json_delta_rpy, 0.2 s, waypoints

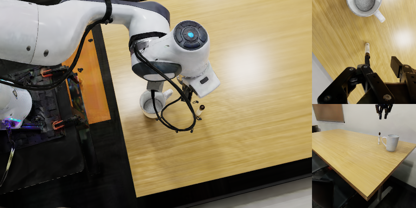R 614 -177 246, 7 -8 -99, 46 88 -4, 44. Camera 442 -394 1193, 6 21 -98, 96 -28 0

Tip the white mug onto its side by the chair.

{"arm": {"position": {"x": 1.6, "y": 17.9, "z": -1.3}, "rotation": {"roll": 6.8, "pitch": 8.4, "yaw": 12.0}}}
